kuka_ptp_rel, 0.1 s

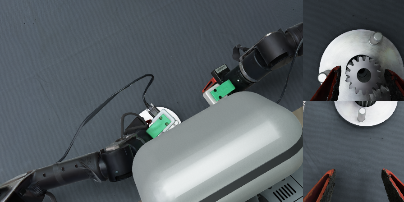R joints 5 118 -36 -31 -51 -12, 220 -159 70, -4 56 -82, 100 7 0, 55. L joints 0 151 -40 56 78 -30, 226 12 52, 12 -48 -87, -97 -25 0, 53. Camera 169 62 1031, 13 -8 -99, -51 -86 0

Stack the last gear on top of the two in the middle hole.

R: GRIP(55.1)
L: PTP_REL {A1 -0.02, A2 0.06, A3 -0.03, A4 0.11, A5 -0.15, A6 0.00}
L: GRIP(55.5)
